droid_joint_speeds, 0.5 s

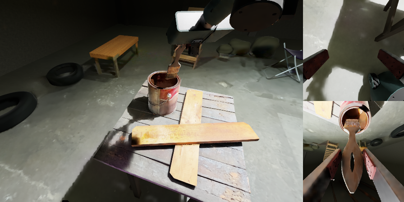R joints 53 85 159 72 77 -53 65, 801 -110 393, 72 17 -67, -22 98 1, 35. L joints -84 -89 105 -104 19 46 -21, 467 410 -307, 44 1 -90, -2 -100 -2, 86. Base. Camera 346 -2 553, 74 -1 -67, 0 -100 0

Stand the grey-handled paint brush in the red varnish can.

[0.00, 0.00, 0.00, 0.00, 0.00, 0.00, 0.00, 1.00, 0.00, 0.00, 0.00, 0.00, 0.00, 0.00, 0.00, 0.00, 0.040, -0.025, 0.087]
